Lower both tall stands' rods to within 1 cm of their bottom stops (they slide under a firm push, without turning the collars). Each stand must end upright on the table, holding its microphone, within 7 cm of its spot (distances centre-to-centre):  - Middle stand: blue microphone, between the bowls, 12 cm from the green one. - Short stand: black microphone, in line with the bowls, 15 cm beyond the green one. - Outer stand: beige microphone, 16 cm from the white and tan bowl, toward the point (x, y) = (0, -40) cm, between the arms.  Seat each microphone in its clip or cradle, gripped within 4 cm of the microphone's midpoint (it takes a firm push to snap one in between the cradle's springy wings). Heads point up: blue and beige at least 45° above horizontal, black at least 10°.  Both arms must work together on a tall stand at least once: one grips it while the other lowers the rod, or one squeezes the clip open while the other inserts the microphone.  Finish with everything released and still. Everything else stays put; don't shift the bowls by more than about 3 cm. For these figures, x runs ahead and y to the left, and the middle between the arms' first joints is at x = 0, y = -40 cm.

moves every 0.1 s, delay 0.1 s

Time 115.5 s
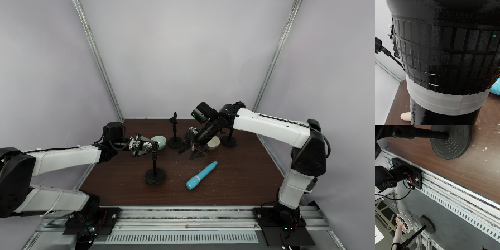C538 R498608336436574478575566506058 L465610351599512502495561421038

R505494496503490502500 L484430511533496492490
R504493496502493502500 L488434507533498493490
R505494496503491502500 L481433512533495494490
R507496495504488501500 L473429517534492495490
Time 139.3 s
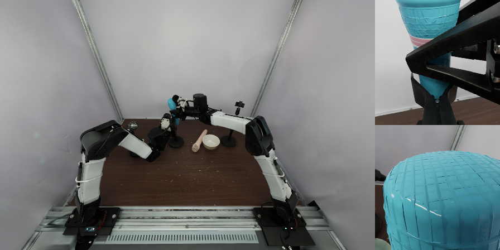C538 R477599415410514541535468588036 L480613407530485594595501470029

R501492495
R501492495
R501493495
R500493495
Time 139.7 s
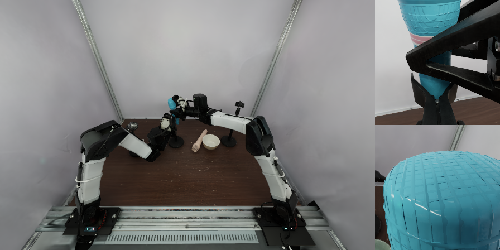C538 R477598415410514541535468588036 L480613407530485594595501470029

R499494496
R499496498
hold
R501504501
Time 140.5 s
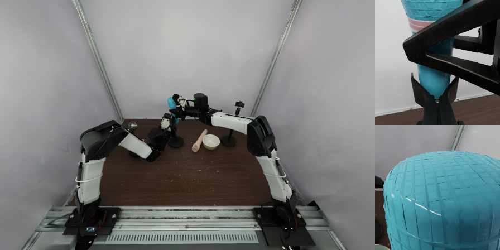C538 R477596413410511541536468588036 L480613407530485594595501470029

R500502501
R500502501
R500502501
R500502501
R500502501 L500500502501500500504
R500502501 L501500504
R500502501 L502500506500500500514
R500502501 L503499506500500499511
R500502501 L503500506500500499540
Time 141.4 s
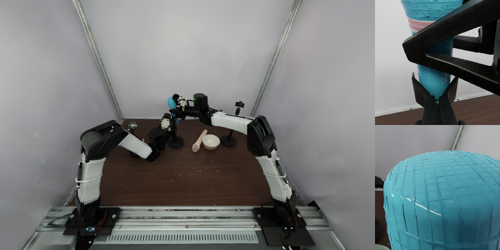C538 R477596414410511543537468587036 L481613407530485594595501470036

R498502498 L502500505501500499533
R498502498 L502501504501500499524
R498502498 L501503504
R499502498 L501503504
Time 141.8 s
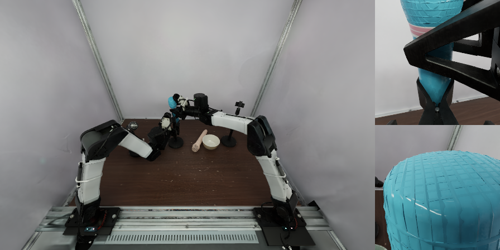C538 R478596415411511543538468587036 L481612408530485594595501470073

R499502498 L501504503
R499502499 L501505503
R499502499 L500506502
R499502499 L499503501
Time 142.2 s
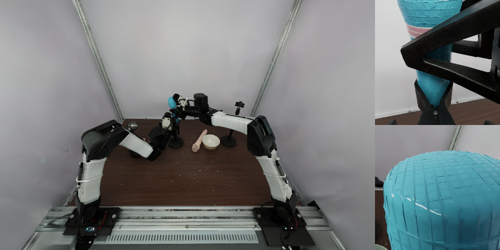C538 R477596414410511543538468587036 L481613408530485594595501470073

R499502499499499499523
R499502499499499499523 L499497500
R499501499499499499522
hold
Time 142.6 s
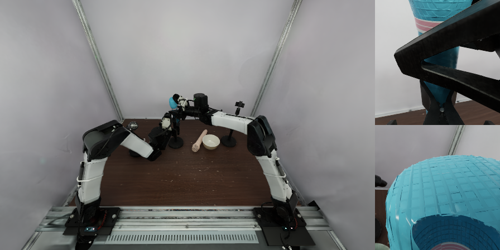C538 R477596414410512542536468588057 L481613409529484594596501471073

R500499502
R500500502
R500501502
R500501502 L497502488
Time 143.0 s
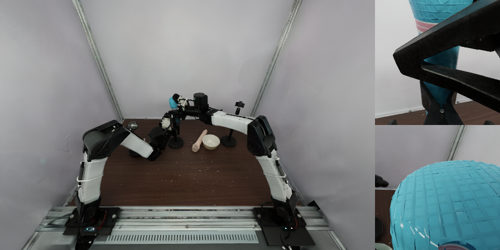C538 R477596413410512541536469588058 L481613408529484594596501470073

R500501502 L493504476
R500501502 L489506462499501501500
L486503453500501500500
R500502501 L491489461502501498500
R500502501 L495477460504507496500
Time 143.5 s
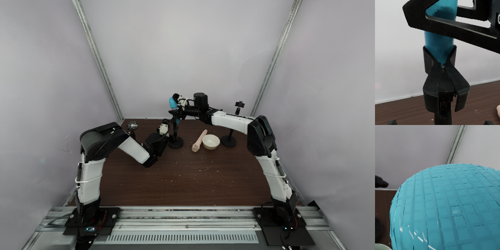C538 R477595414410512541536468588058 L478619400532489594595503468073

R500502501 L496476459504513497500
R500502501 L496482463502513498500
R512501495 L504480459502519498500
R524500489 L511481457502523498500
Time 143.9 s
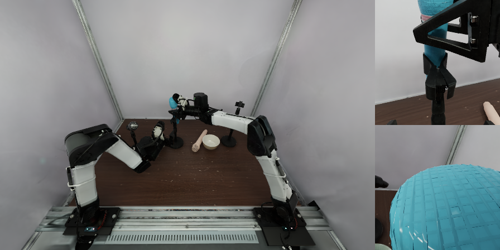C538 R477595414410512541536468588058 L476615391539486591592502461073

R538501485500503500500 L514485451501527499500
R547489482502506502500 L515487450501528500500
R542477486504506504500 L515492459500523500500
R542476489505511505500 L515497459499523502500
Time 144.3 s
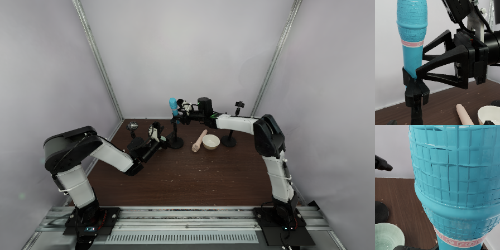C538 R485602409411518543537471588058 L477608380556481580582500443073

R545481494504517506500 L514500458498523503500
R542491497502518505500 L512502462498521503500
R544489501502522507500 L511498457498523502500
R545484504504526508500 L512499454498525503500
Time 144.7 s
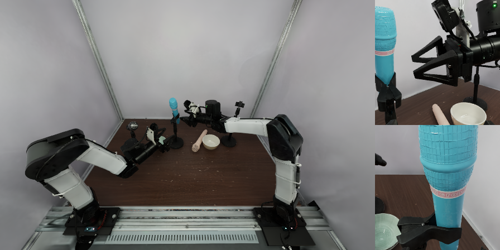C538 R495601406417516553547470583058 L480605371571480568569500428073

R549485503503530509500 L512500448498528504500
R549483502503532510500 L512498444498530503500
R549480502504532511500 L510503458498523503500
R547482500504532511500 L508510471497515504500
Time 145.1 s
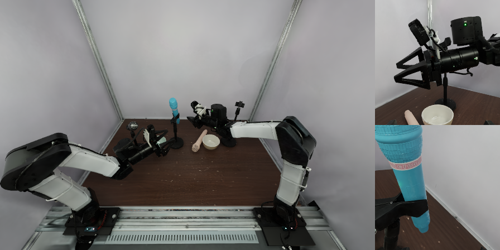C538 R507602407432513572567471568058 L483600359584478549551501414073

R548486499504532511500 L505515483496508505500
R551488500504533511500 L503515489496504505500
R552489498504533511500 L502514491496503504500
R553489497504533511500 L501512492496502503500
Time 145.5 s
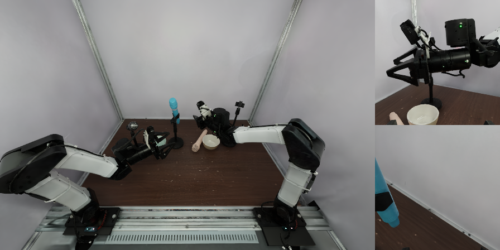C538 R518601407455509589585473546058 L484601355588479542543501410073

R554489495504533511500 L500509493497501503500
R555490494504533511500 L500504496
R556493493504533511500
R556495492504533511500
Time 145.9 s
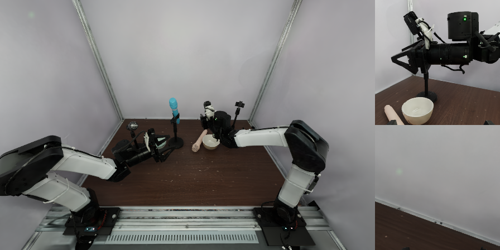C538 R530600407481504598595477519058 L484603352590483540541500409073

R556497490504533511500 L500502502
R555498488504532511500 L500501502
R555500487504532510500
R555503486503532510500
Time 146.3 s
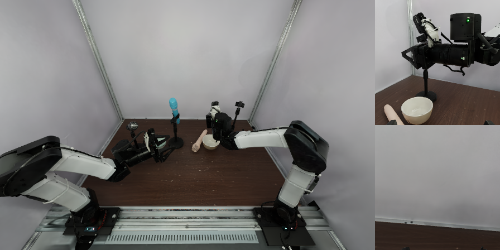C538 R542599407510501599598484490058 L484603352590483540541500409073

R552504486503531509500
R547506487502528508500
R542507488502524506500
R531507491501517504500
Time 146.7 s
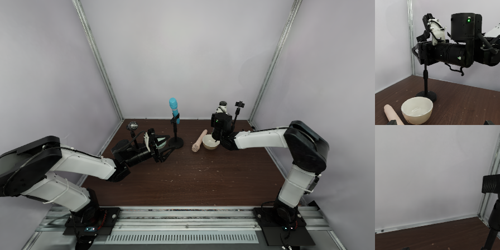C538 R554599404535499594593492465058 L484603352590483540541500409073

R527508493501515503500
R525509494501513502500
R524509495500513502500
R522510496500512502500
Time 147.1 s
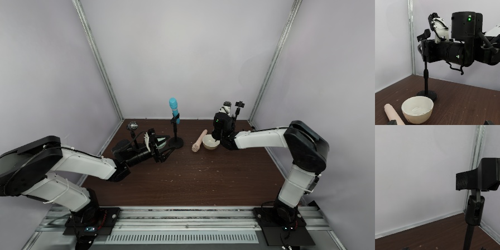C538 R559598402546499589588496454058 L484604353590484541541500409073

R520511496499511501500
R519512497499510500500 L499498500
R519511497498510500500
R516510498498508500500 L500498500
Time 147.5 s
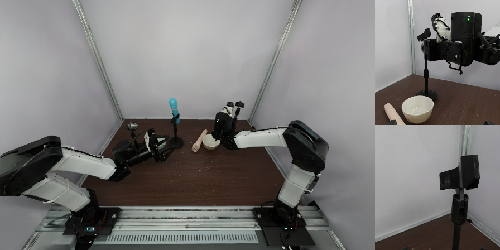C538 R563599401553499585584499447058 L484604353590484541541500409073

R513509498498507500500 L500498500
R510508499498505499500
R508507500498504498500
R507507500498503498500
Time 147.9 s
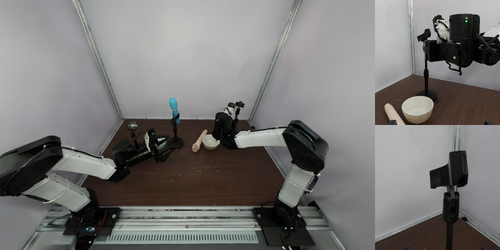C538 R565599401557499582582500443058 L484604353590483541541500409073

R507506501498503498500
R506505500498502498500
R504504500
R502504499
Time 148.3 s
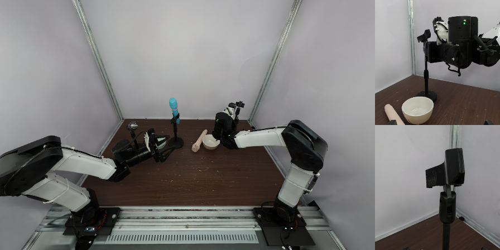C538 R566600401559499581581500441058 L484603353590483541541500409073

R501504499
R501504499
R501504499
R501504499
R500503499
R500503500
hold
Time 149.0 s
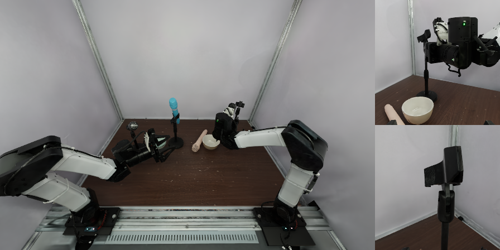C538 R566601401559500581581499441058 L484603353590483541541500409073

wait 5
R507501511500502500500
R515501521499505500500
R523500531500508500500
R526494537501509501500
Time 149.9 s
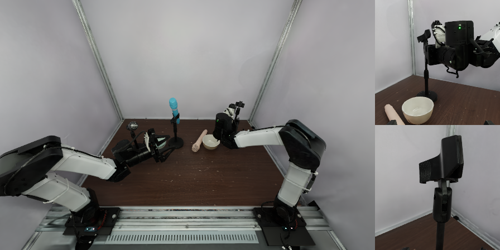C538 R570603404562500578578494438058 L484603353590483541541500409074

R515488528503506503500
R513486524504505503500
R512486521505506503500
R508488516505504503500
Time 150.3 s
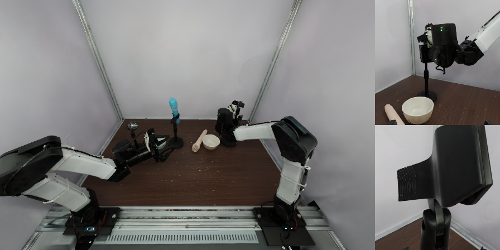C538 R578604412570501572571493430058 L484603353590483541541500409074

R505490511504503503500
R500488504504501503500
R496486503505500503500
R496486502505500503460
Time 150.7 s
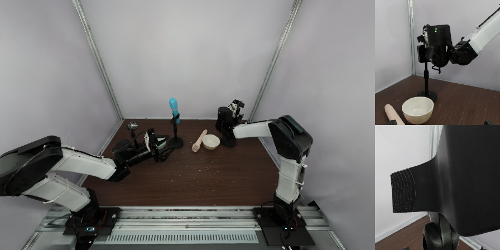C538 R580604415572501569569492428058 L484603353590483541541500409074

R496486502505500504460
R496487502505500503460
R497489501504500503475
R499489500505500503476
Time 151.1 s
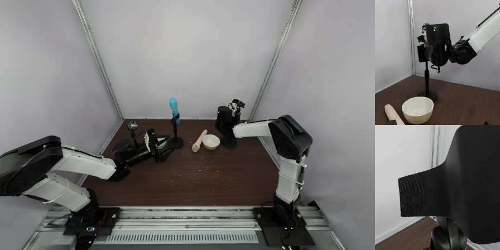C538 R580604416572501569569493428025 L484603353590483541541500409074

R500489500505500503476
R500500499500500500490
R501511499496500497490
R501526499489500493490
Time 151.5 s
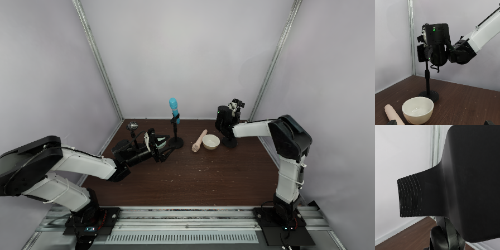C538 R580604416572501569569493428025 L484603353590483541541500409074

R501541498483500490490
R501543498483500489490
R502557497480500488490
R502572497477499486490
R501571497477498486490
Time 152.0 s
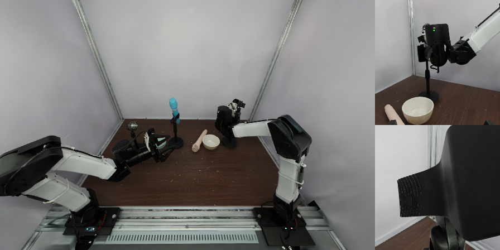C538 R580604415574500568568495427024 L484603353590483541541500409074

R501577497475498485490
R501576497473497484490
R501575497473496484490
R501573497472495484490
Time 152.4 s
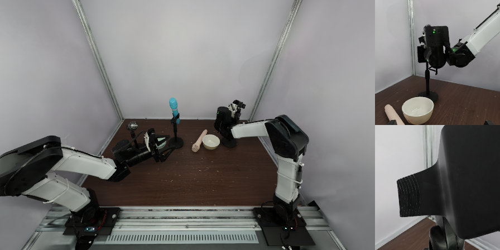C538 R580605415575500566566499425024 L484603353590483541541500409074

R500572497472495484490
R500572497472495484490
R500572497472495484490
R501572498472495483490
R501572498472495483490
R501572498472495484490
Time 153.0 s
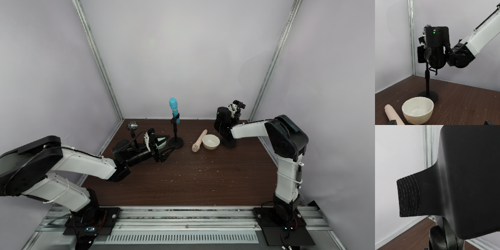C538 R580605415575499566566499425024 L484603353590483541541500409074

R500572498472495484490
R500572498472495484490
R500572498472495484490
R500572498472495484490
R500500500500500500490
hold
R500502500
R499504501
R499504502498499499517
R499504502498499499517
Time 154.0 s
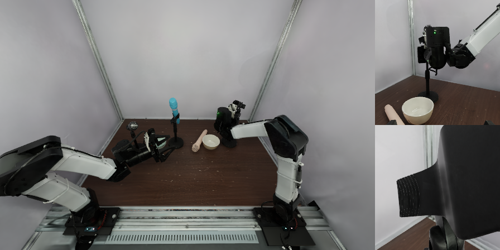C538 R580605415575499566566499425024 L484603353590483541541500409074

R495504501495495497516
R492507499492492495500
R495502498493493496500
R501495496495495497500
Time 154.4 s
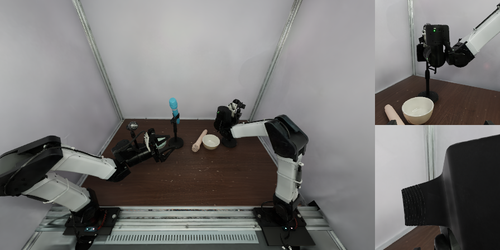C538 R579603416574499567567500425040 L484603353590483541541500409074

R502495495496497498500
R502498495497497498500
R501503497496498497460
R500507498495498497460
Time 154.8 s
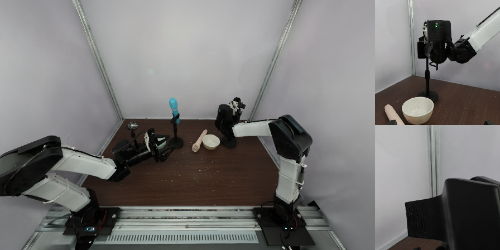C538 R579600415573499568568500427032 L484603353590483541541500409074

R500507498496498497476
R500507498496498497477
R500507498496498497477
R500516498490498494490
R499525500484498490490
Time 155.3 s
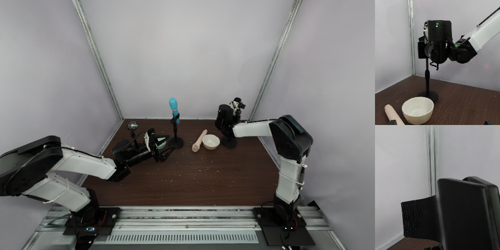C538 R580600415573499568568500427024 L484603353590483541541500409074

R500540499481499488490
R501554498478499486490
R502568496474500483490
R502571496473500483490
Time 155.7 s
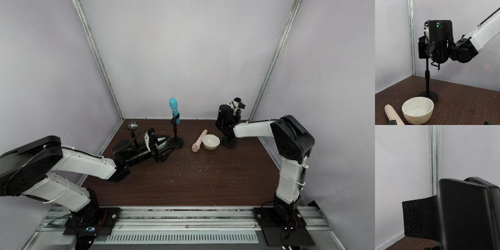C538 R580600415572499570570500428024 L484603353590483541541500409074

R503584495470501481490
R503582495470501481490
R503580495470501481490
R503575495470501481490
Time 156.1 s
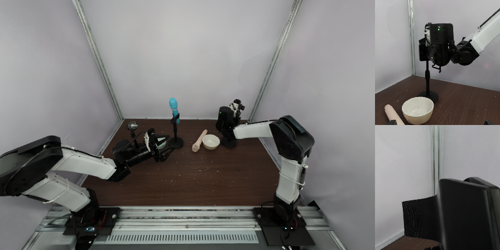C538 R580603414571500571571500429024 L484603353590483541541500409074

R503570495471501480490
R505584493467501478490
R505584493467502478490
R505581493467502478490
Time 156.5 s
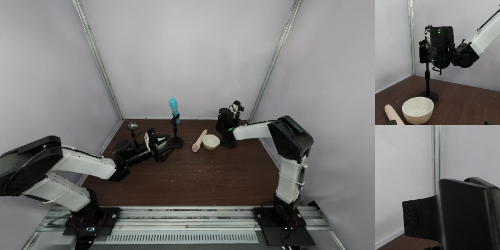C538 R579606414570500571571500430024 L484603353590483541541500409074

R505576493467502478490
R505572493468502478490
R505571493468502478490
R505571493468502478490
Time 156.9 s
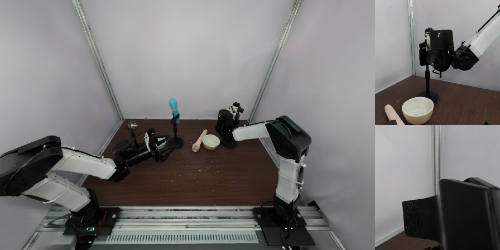C538 R579607414570500571571499430024 L484603353590483541541500409074

R505571493468502478490
R505570493468502478490
R506585491464502476490
R506585491464502476490
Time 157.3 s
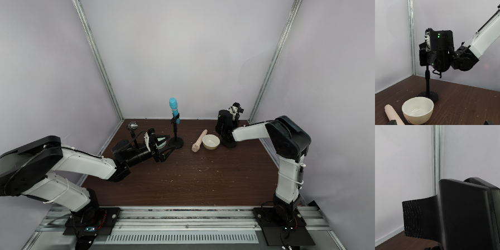C538 R579608414570500571571499430024 L484603353590483541541500409074

R507584491464502476490
R507579491465502476490
R507575490465502476490
R507573490465502476490
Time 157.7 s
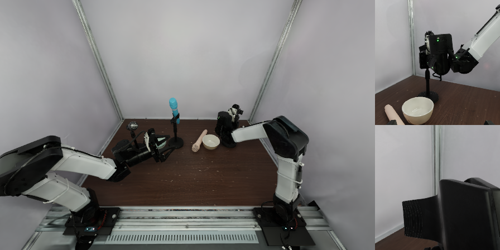C538 R579611415570501571571499430024 L484603353590483541541500409074

R507573491465502476490
R506573491465502476490
R507572491465502476490
R507572491465502476490
R507572491465502476490
R507572491465502476490
R506572491465502476490
R507572491465502476490
R500500500500500500490
hold
R500502500
R500504500
R501513499493502495490
R501523498488504491490
R502538497485504489490
R503552496481504487490
R504567495478503484490
R504569494477503484490
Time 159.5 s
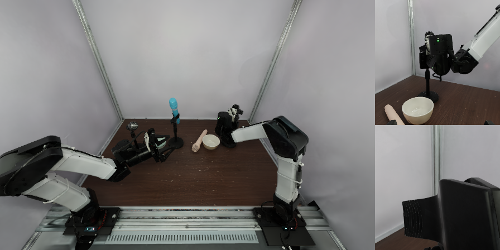C538 R579611414570500571571499430024 L484603353590483541541500409074

R505583492475503483490
R505579492475503483490
R505574492475502484490
R507582490473502482490
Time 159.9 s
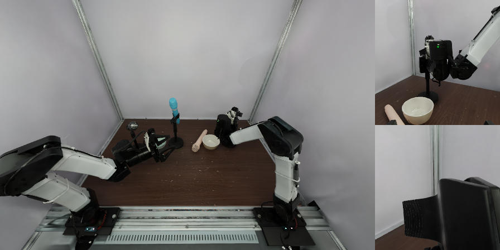C538 R579615415571500570570499429024 L484603353590483541541500409074

R507577490473502482490
R507575490473502482490
R508584488471502481490
R508578488471502481490
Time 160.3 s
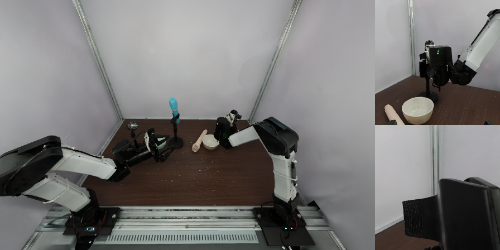C538 R579620415571500570570499429024 L484603353590483541541500409074

R508576488471502481490
R508570488471502481490
R509572487470502480490
R508572487470502480490
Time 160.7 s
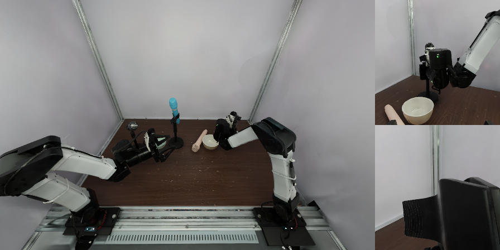C538 R579622415571500570570499429024 L484603353590483541541500409074

R508572487470502480490
R509571487470502480490
R508572487470502480490
R509572487470502480490
R508571487470502480490
